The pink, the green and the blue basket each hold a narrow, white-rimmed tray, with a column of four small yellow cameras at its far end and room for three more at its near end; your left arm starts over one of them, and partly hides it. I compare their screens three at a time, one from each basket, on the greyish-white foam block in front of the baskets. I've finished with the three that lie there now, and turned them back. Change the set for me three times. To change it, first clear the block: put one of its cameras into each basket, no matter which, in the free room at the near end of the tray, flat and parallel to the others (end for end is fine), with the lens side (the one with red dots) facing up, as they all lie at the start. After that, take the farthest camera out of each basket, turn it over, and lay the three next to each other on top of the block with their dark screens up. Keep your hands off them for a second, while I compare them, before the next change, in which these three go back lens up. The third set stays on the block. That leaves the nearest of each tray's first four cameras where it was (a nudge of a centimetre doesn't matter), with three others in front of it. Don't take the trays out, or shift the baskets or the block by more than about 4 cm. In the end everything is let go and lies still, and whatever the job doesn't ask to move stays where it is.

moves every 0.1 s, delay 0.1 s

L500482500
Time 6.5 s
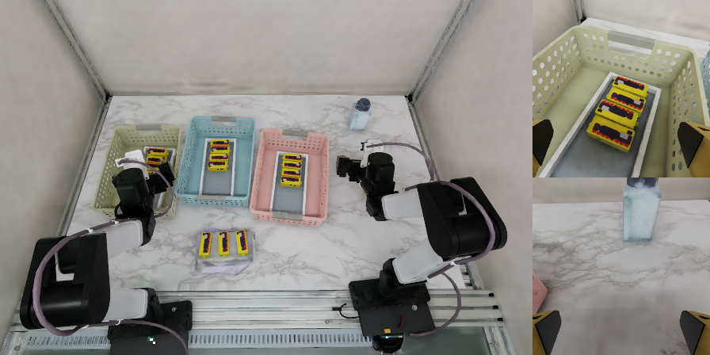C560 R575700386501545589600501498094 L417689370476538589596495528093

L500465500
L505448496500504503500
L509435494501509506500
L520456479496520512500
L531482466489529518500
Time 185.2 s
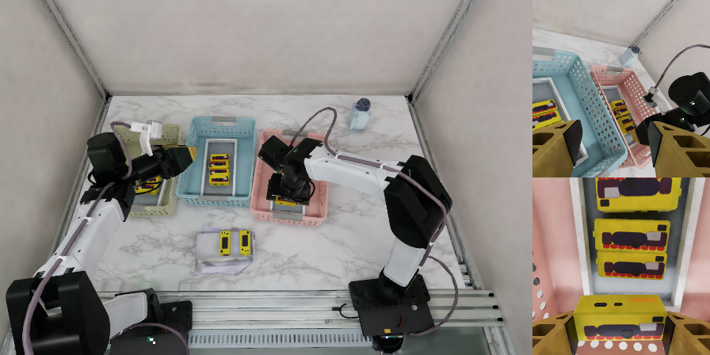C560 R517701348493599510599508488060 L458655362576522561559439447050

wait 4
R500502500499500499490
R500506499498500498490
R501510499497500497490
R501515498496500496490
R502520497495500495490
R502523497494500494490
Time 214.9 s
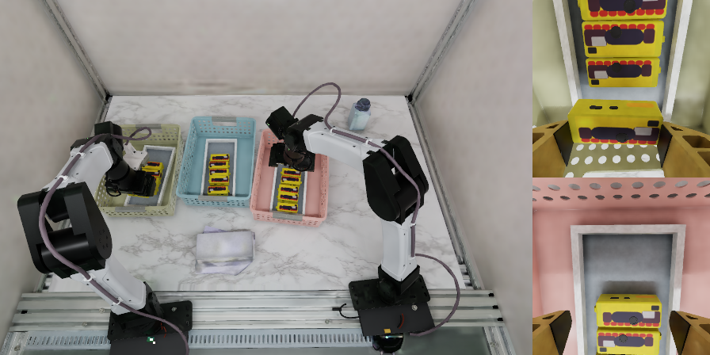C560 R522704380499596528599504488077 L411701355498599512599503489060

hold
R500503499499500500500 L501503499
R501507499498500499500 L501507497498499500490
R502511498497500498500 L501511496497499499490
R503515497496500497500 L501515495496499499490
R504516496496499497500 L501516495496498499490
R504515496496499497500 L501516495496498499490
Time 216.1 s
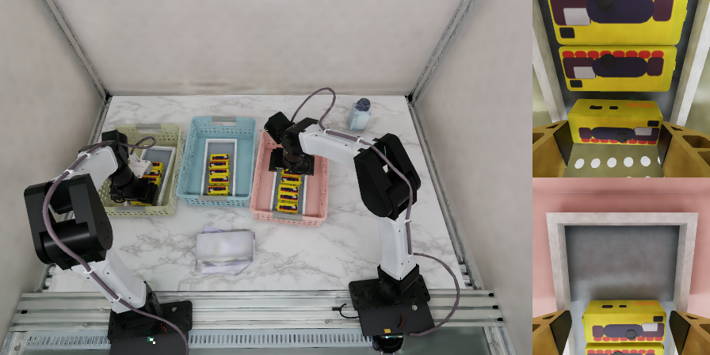C560 R523709379503597524599500488077 L411709352499600504600502490060

R502504497
R502504498
R502504498 L501501499
R502504498 L501501499
R502504498 L501501499
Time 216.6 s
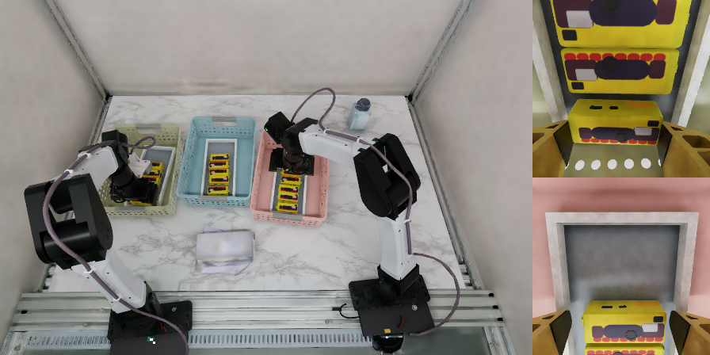C560 R523710379503597523599500488077 L411710353499600505600502491060

R502503498
R502503498
R502503498
R501503498
R500502498
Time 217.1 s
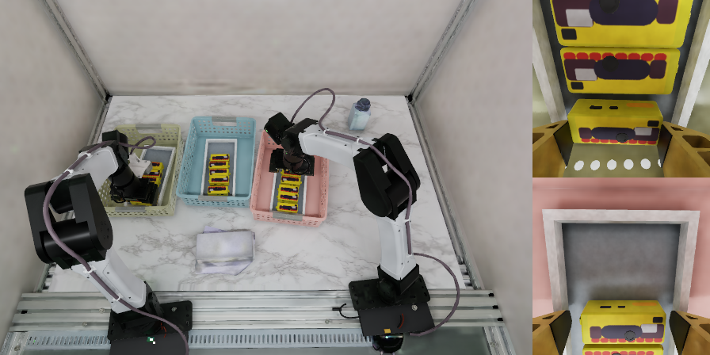C560 R523710378503597523599499489077 L411710352499600504600502491060

hold
hold
L501500500500500500514
L501500500500500500513
L500500500500500500510
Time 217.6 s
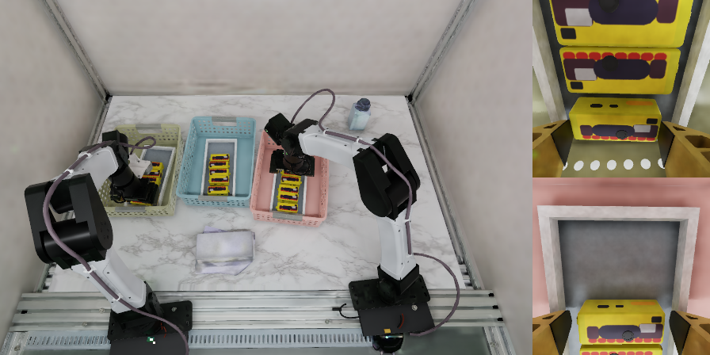C560 R524711378504597523599499489077 L411710352499600504600502491067

hold
hold
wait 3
R500500500500500500474 L500481502506500502500
R500500500500500500474 L499462504513500503500
R500499500500500500487 L498434507523500506500
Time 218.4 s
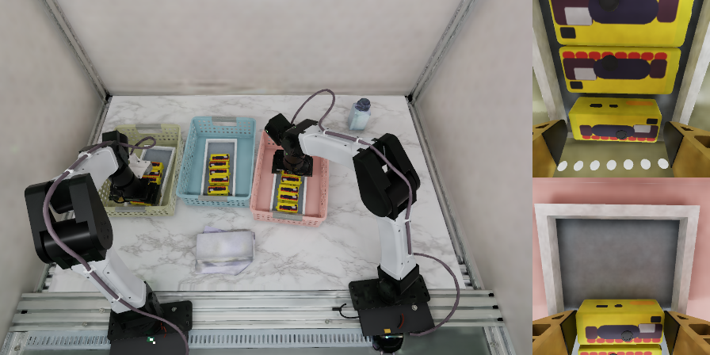C560 R524711378504597522599499489063 L411709352498600505600502492072

R499499501500500500492 L497409511531500508500
R499480508504500504492 L507409510533502504500
R499461515508500507492 L517423505529504498500
R496432516515500511490 L540446500524510486500
R495404517521500515490 L562461497522517475500
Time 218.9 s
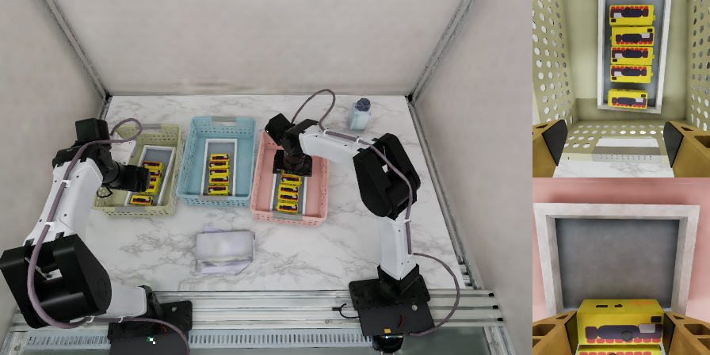C560 R524710378503597523599499489060 L412681354493592539599511493072

R491392512520500521490 L584466495524523466500
R489396505516499524490 L598461497528527460500
R486420492503497529490 L604454499532529456500
R482439481492495534490 L606448500534529454500
R476447469483493542490 L605443500535529453500
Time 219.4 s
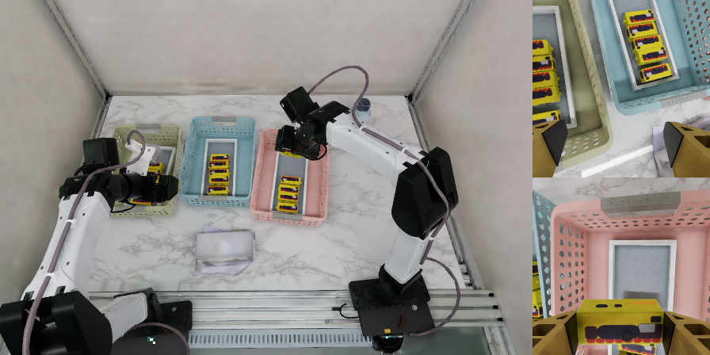C560 R522683380480592535596525490060 L441676349538575554592476469072

R471444461479491548490 L604438499536530453500
R466439455476490553490 L599432498537529454500
R465439449474489555490 L593427497538527454500
R464440447473488556490 L585425500536523459500
R464438449474488557490 L584430501533521462500
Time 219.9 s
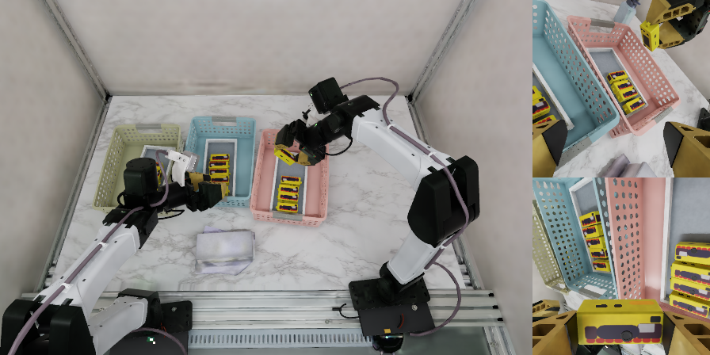C560 R515672367434575506573565479060 L476670348580532551560449438072

R467434457479489554490 L572437500529517470500
R471431465483490551490 L559441500525512476500
R480436479493492539490 L532446501522506482500
R487443487500493528490 L508447504519500487500
R492450494506494519490 L499453505517498490500
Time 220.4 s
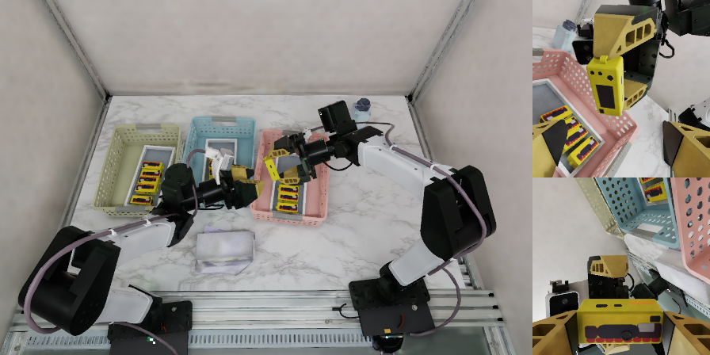C560 R505664354407533486536582455060 L499663347593505537534447422072

R496459494507495514490 L499462504514498493500
R498466492507495510490 L499467503512499494500
R500470492507496509490 L499469503511499495500
R500472492507496508490 L500472502510499496500
R500476493507497507490 L500478502508500497500
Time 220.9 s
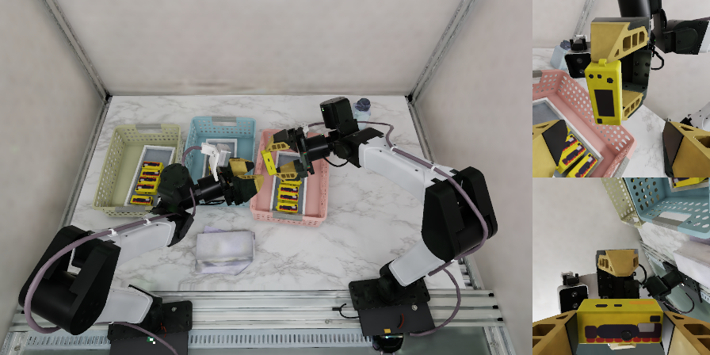C560 R504658354404524484529585456060 L499657348592497538532451419072

R500485496505498504490 L510485504505500498500
R499495499 L520490508503500499500
L520496509
R499502501 L518505508
R499502501 L509513506497499502500
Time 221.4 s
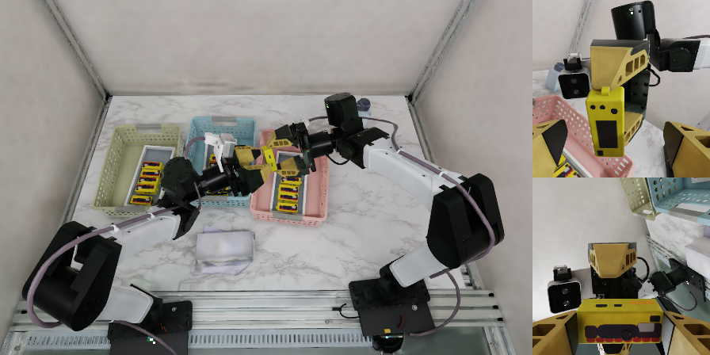C560 R504652352403520483525589462060 L503649350592490538530457415072

R499502501 L505512505497499502500
R499502501 L504511503497500502500
R499502501 L504510502498500502500
R499502501 L504510501498500502500
R500502501 L504510501498500502500
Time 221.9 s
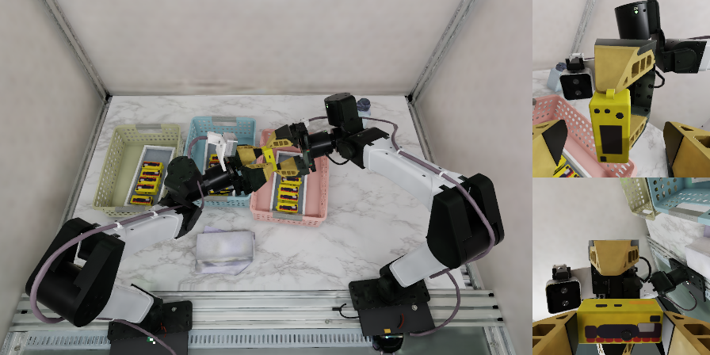C560 R504652352404520483525589462060 L504650351591490539532456416072

R500502501 L503509501498500502500
R500502501 L502507501
R500502501 L501505501
R500502501 L501504500
R500502501 L501503500
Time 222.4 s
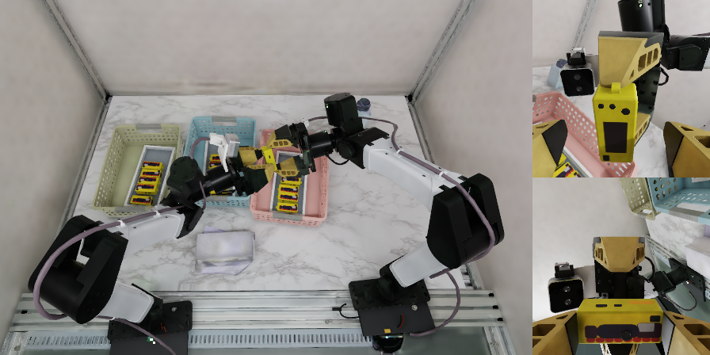C560 R504652352404520483525589462060 L505652352592492539532455417072

R500502501 L500503500
R500502501 L500503500
R500502501 L500502500
R500502501
R500502501
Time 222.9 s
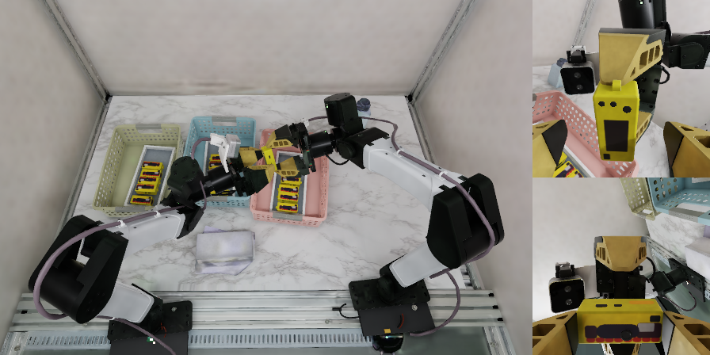C560 R504652352404520483525589462060 L505652351592493539532455417072

hold
hold
hold
L500499500500500500460
L500499500500501500460
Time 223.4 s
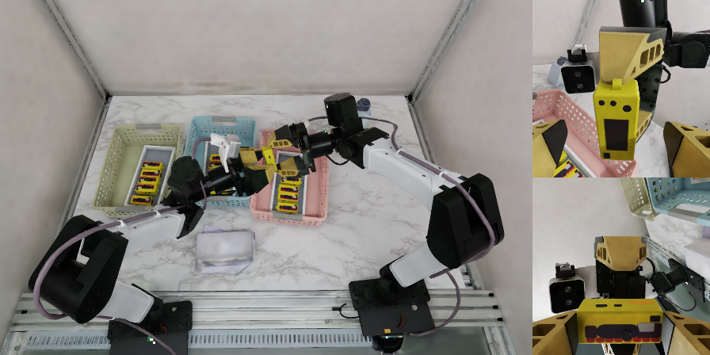C560 R504653352404520483525589462060 L505652351592493539532455417062

L500499500500501500465
L500499500500500500485
L499500500500500500492
L499500500500500500493
L499500500500500500493
hold
R500500500499500500523
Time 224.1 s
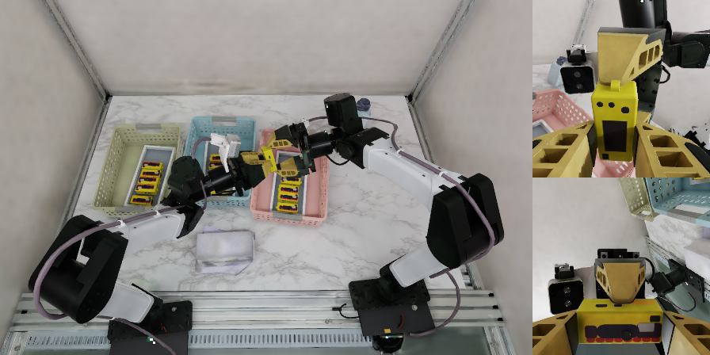C560 R504653352404520483525589462060 L505652351592493539532455417025

R500499500499500500524
R500499500499500500516
hold
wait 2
R514495502 L487501493
R528493505 L474502488
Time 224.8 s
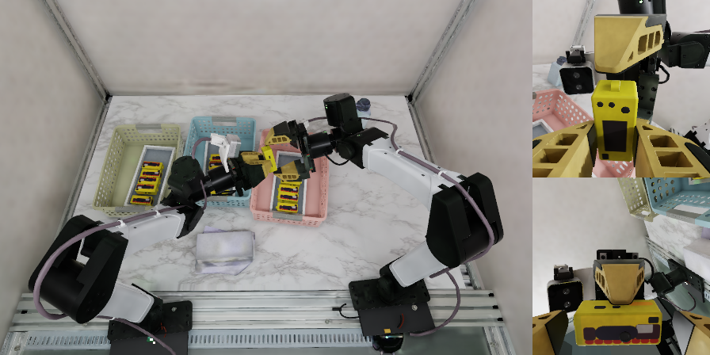C560 R504653352404521483526588461082 L505652352592493539532455417025

R531492507506501500500 L468506482496498503490
R529494506513501500500 L469509476492497506490
R523500503524502497500 L472517468483493514490
R522501504535505495500 L469531464474488522490
R524500510547509493500 L462548460464482530490
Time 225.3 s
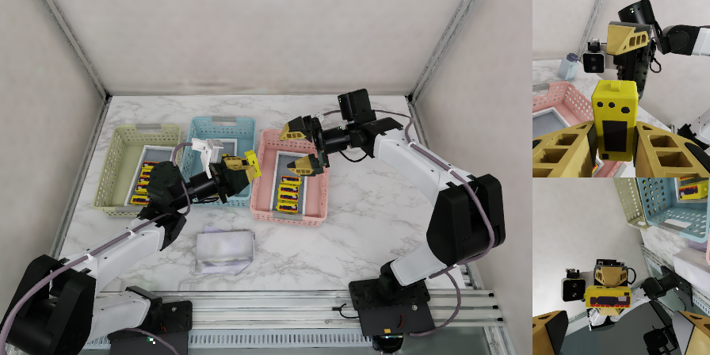C560 R513653357404525489527591470082 L495649345590500544539453421025

R529500514555512492500 L456563460456478536490
R529502519560513491500 L452569460451475540490
R529503525563514490500 L448570454449473542504
R529501528564515490500 L443569449450473543500
R529497530566515490500 L438565447452472542490
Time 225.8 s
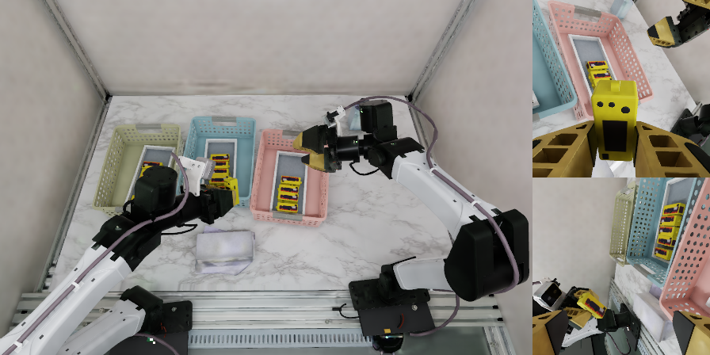C560 R522657359407533517537591519082 L482660331568552552573448456025

R525491528558513491500 L442562453456474539490
R520485525550511493500 L448558460460477537490
R514481519536508496500 L462560472464482533504
R510482512526506498500 L472558481468487529500
R508483508518504499500 L481538487479491520490
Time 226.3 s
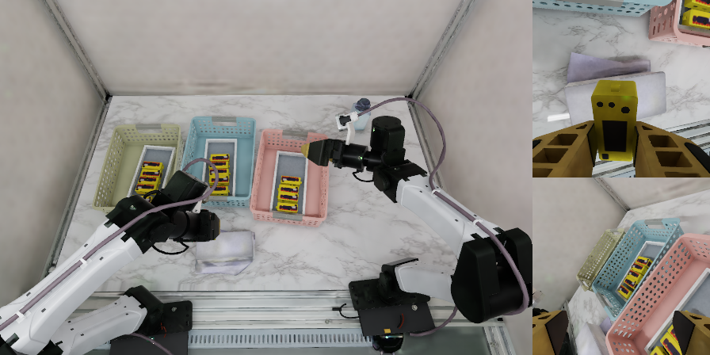C560 R528659366413527542548569555082 L468681318524594525597476495025

R507486505514504500500 L487517491490494511490
R507489503511503500500 L490502493497496505490
R507490503510503500500 L492499494498497504490
R505491502509503500500 L492499494498497504490
R503493502506502500500 L492499494498497503504
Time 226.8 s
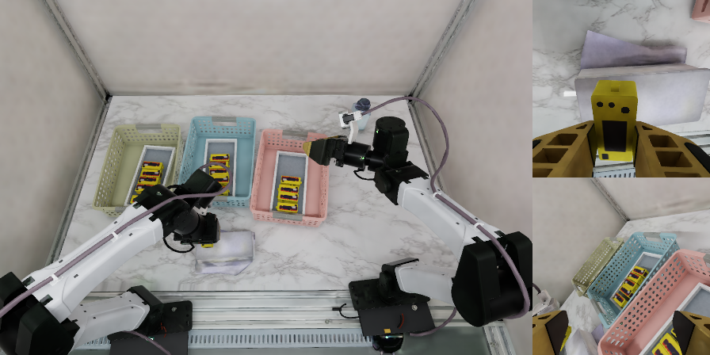C560 R530657367414524546550563560082 L466688317513598514599487501025

R501497501503501500500 L494500495498497503490
L496500496499498502493
L497500498500499501493
L499499499500500500493
hold
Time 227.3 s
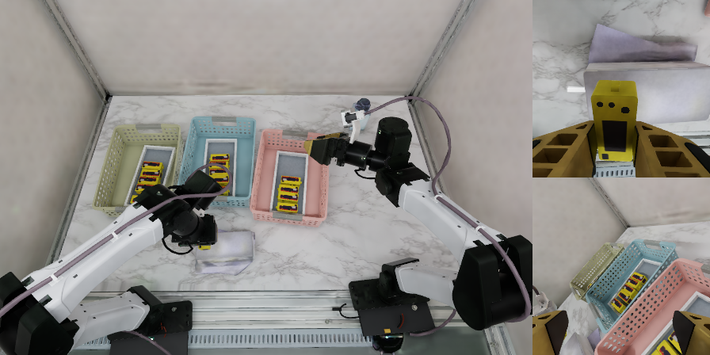C560 R530655367415521548550560563082 L464688316510599513599490503025

hold
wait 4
L500507499497500503490
L499514498493500506490
L498522497488500510490
L498529496485500513490
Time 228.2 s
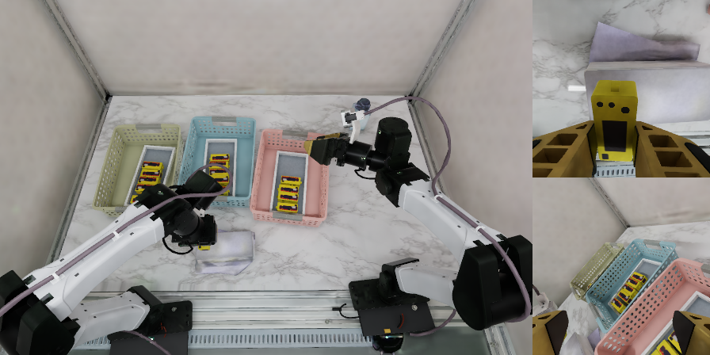C560 R530655367415521548550560563082 L464690316508599510600492503025

L497524495488500511490
L497516495492500508490
L497508496495500505490
L497506496496500504490
L497506496496500504490
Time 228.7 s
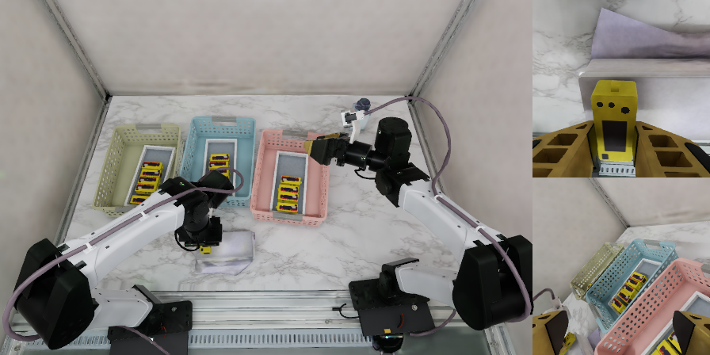C560 R530655367415521548550560563082 L464696316499600500600501503025

L496505496496500503490
L497506496496500503490
L497505496497500503490
L497505496497500503514
L497503497498500502511
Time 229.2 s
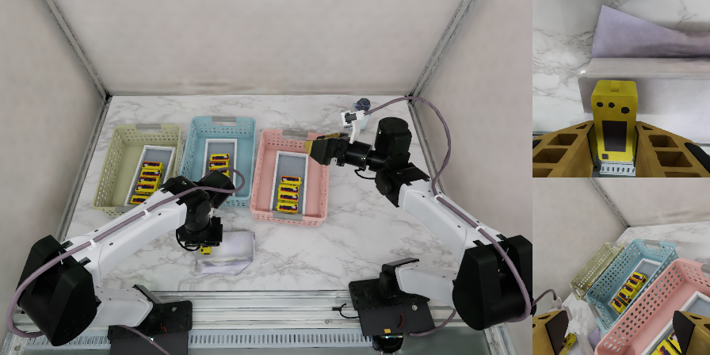C560 R530655367415521548550560563082 L464696315498600499600502503026

L498502497499500502508
L499501498
hold
hold
L499483499508499494500
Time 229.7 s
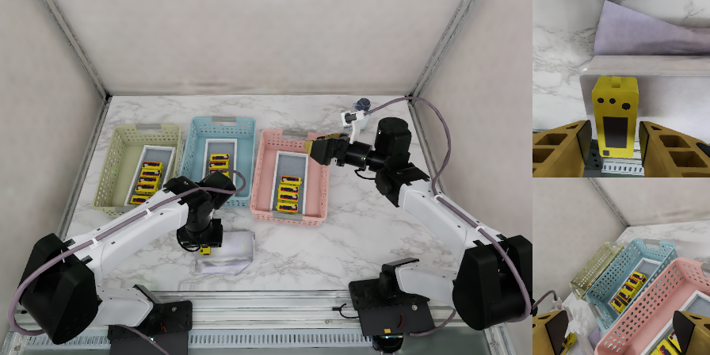C560 R530655367415521548550560562082 L464697315496600498600504503036

L499464499517499487500
L498441500528500479500
L496429499534500475500
L496445513527500481500
L499465529520500488500
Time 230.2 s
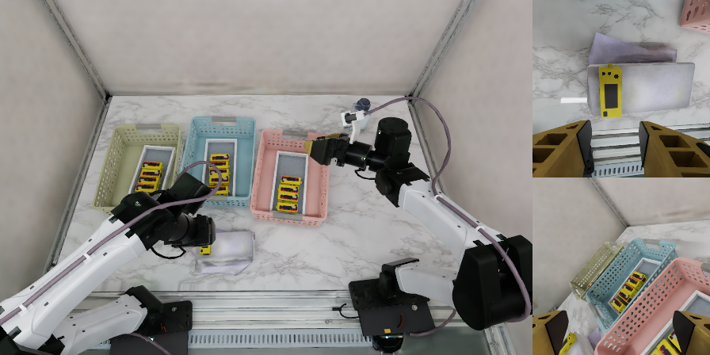C560 R530655367415522548550560562082 L463678314518595526598481502036

L504486558512501497540
L511494580510503500540
L516494598511505500522
L518493605514506500500
L517490607516506500500
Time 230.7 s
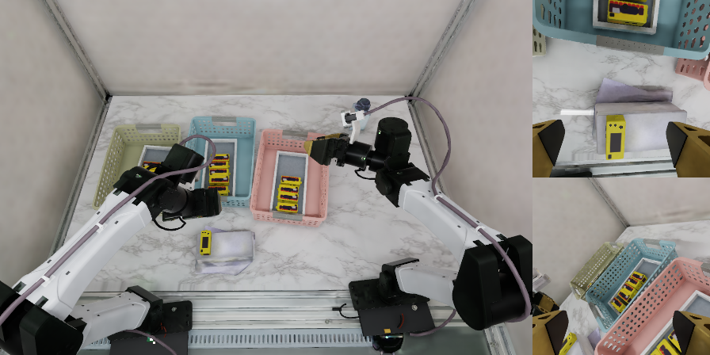C560 R530655367415522548550560562082 L461678335513595529599485506077

L515488608517506501500
L513490609515505502500
L509493607514504504500
L505496598513504504500
L502499587511503505500
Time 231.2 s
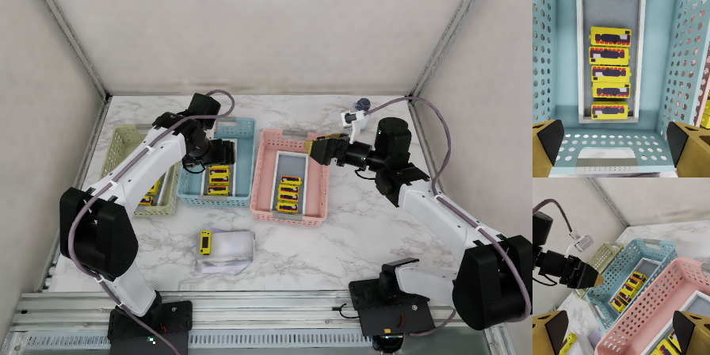C560 R530655367415522548550560562082 L468680373510593535599489503077

L499513564506503505500
L498527546501503505500
L496546523494503506500
L495557513490502506500
L494548509492502504500
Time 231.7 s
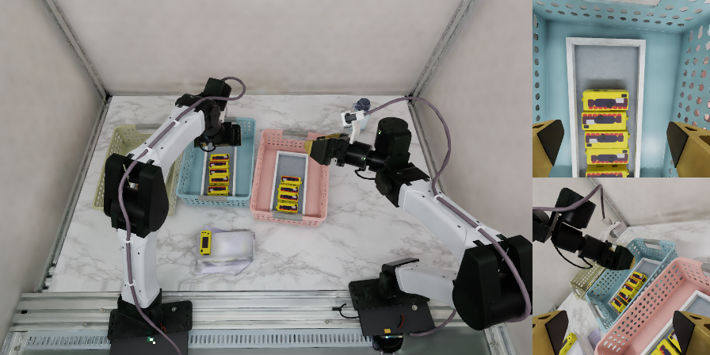C560 R530655367415522548550560562082 L470692391504594533600495501077

L495535508495502503500
L496514510
L496502511503502500500
L496498512504502500500
L496498511504502500500
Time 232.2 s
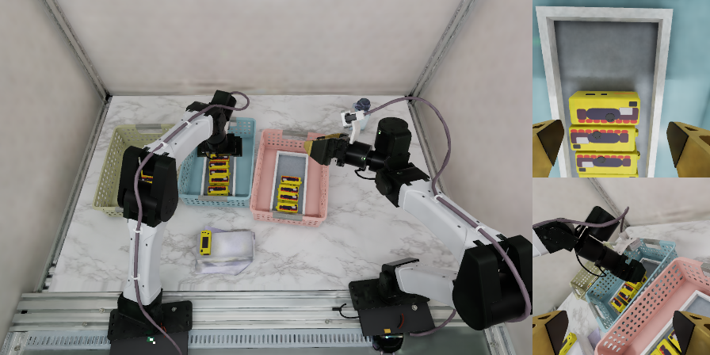C560 R530655367415522548550560562082 L469704390501597524600499501077

L496498511503501500500
L496498511503501499500
L497499511503501499500
L498501507
L501502506
L503501504
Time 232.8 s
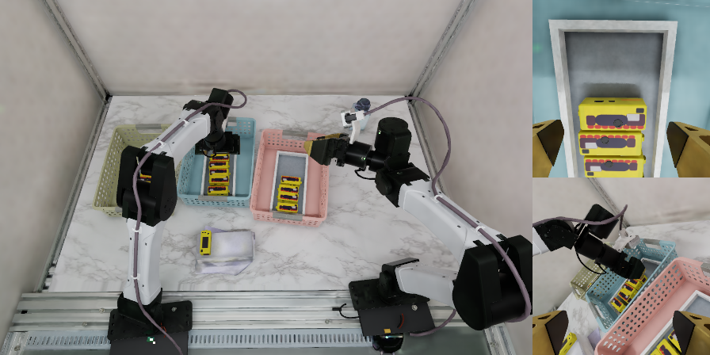C560 R530655367415522548550560562082 L467703392501597526600499500077

L503500503
L502499502
L502499501
hold
hold
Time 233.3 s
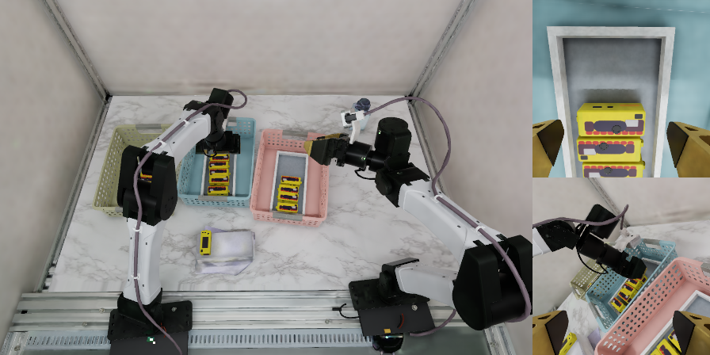C560 R530655367415522548550560562082 L468704393501596527600499500077

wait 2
L500504499
L499508498498500501500
L498513497497500501500
L496519495495500502500
L496519495495499502500
L495518495495499501500
L496512496496499501500
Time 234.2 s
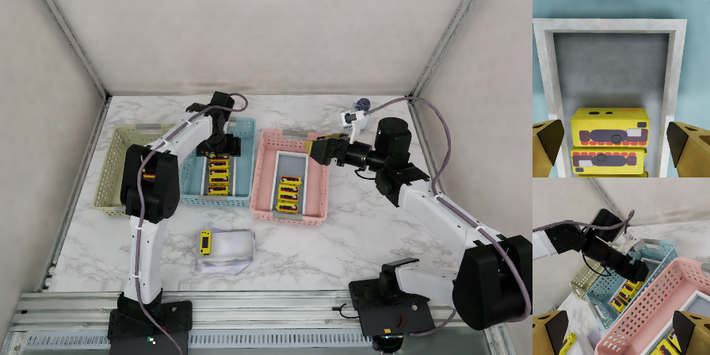C560 R530655367415522548550560562082 L468708393500597524600500500077

L496506497
L497503497
L497503496
L497503496
L497503496
L497503496
L497503496
L498503496498500500474
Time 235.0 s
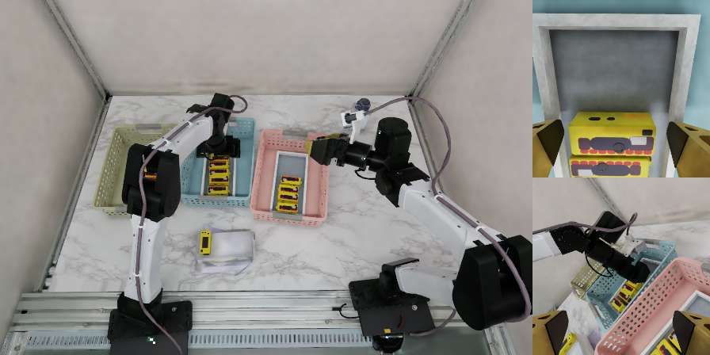C560 R530655367415522548550560562082 L467710393499597523600501500077

L499502496499500500474
L499501497499500500487
L499501497499500500492
L499501497499500501492
L499501498499500500492
L500485505503500499490
L500469512507500498490
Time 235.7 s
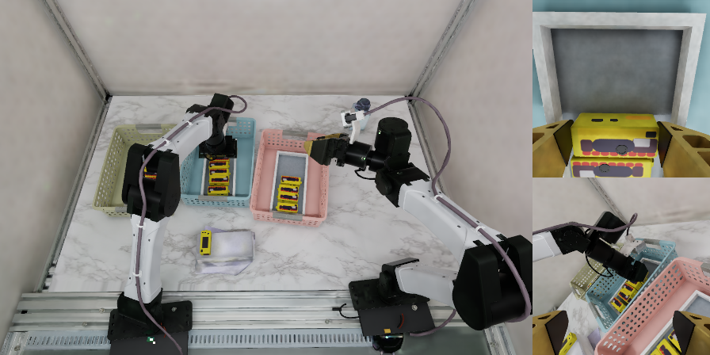C560 R530655367415522548550560562082 L467710393499597523600501501060

R499499500501500500488 L500440514513500496490
R499499499501499500488 L502412516520500494490
R491498489505495503493 L506400508520500490490
R482498480509492506500 L511393502519500485490
R467494463516485511500 L521408487509499475490
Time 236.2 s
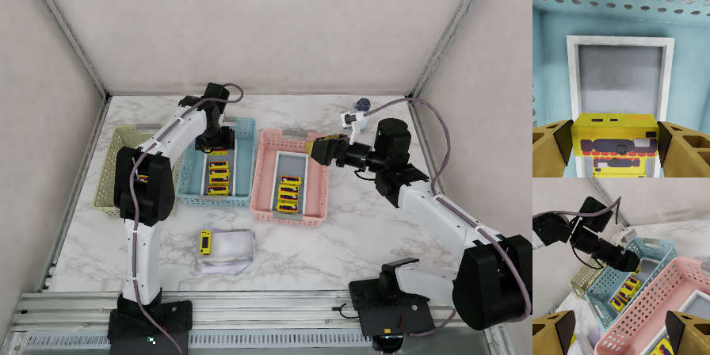C560 R530657366414521547549560563071 L466696395503595531600497501060

R455482450524479516500 L529429472498499467490
R449471454528479518500 L538445454487499457490
R448465462528481518500 L545449444481499450490
R457466479522488515500 L550446437478499446490
R468469491516494512500 L553443432476500443490
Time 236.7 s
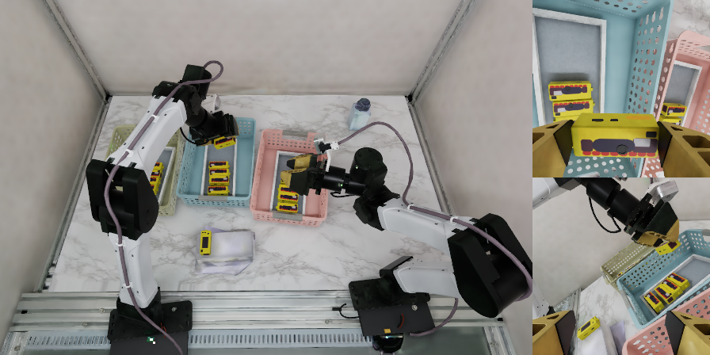C560 R511660350403504526524553581071 L475677384540589523590458507060

R484473500512500509500 L555441433476501442490
R493475504509502507500 L555439435477501440490
R497476504508502506500 L552437443480500442490
R497478503507501505500 L549433449483500443490
R497480502506500505500 L539437466491501455490
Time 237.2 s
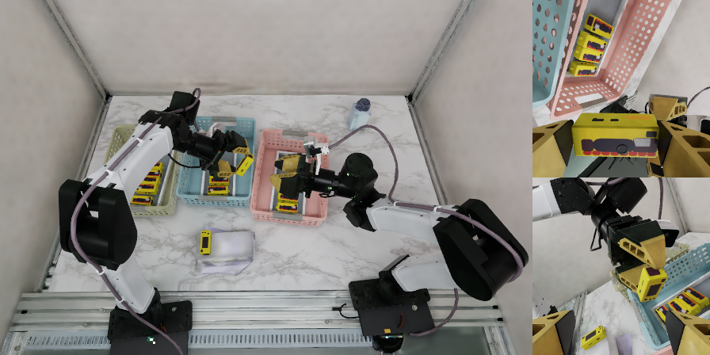C560 R506658348403498523519548586071 L490668358585553501549421538060

R497480502506500504500 L530441479498504466490
R497482502505500504500 L520448491505505477490
R497488502503500503500 L512459493507505485490
R499494500 L508468491507505490490
R499499500 L506473489507505493490
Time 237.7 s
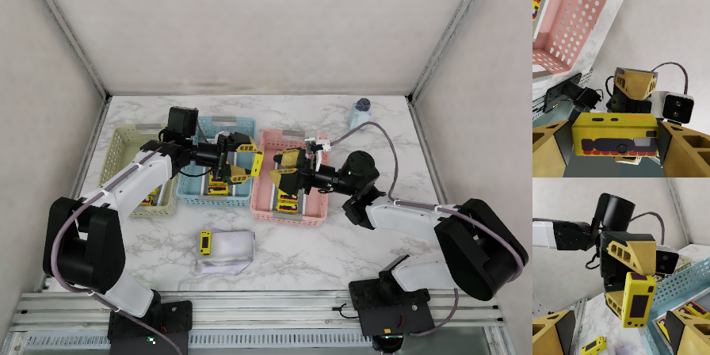C560 R505653348403492523517544588071 L498659354597526501522416549060

L505476488507505494490
L505477488507504494490
R493501502 L505480489506504495490
R486501504 L503487493504503497490
R480500505 L501495498
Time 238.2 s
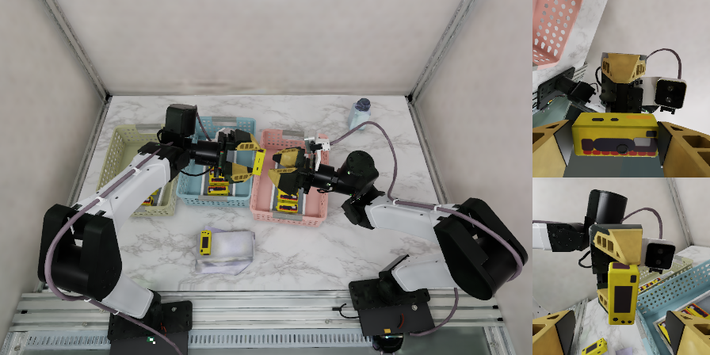C560 R504652348403492523517544588071 L499653352598521499519412544060

R480500506
R487501505 L500501502
R495502504 L500501502
R500504503 L500501502
R501504502 L500501502
